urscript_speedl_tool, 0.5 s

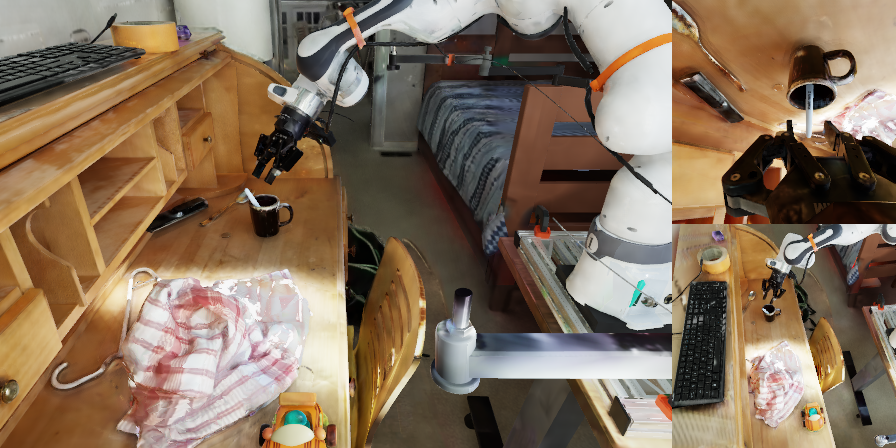R -170 391 935, -48 75 -44, 70 3 -72, 46. Camera 532, 0 48 87, 100 0 0

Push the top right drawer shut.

speedl(in_tool([0.094, 0.057, -0.037, 0.14, 0.09, 0.23]), a=5)
rq_move(166)
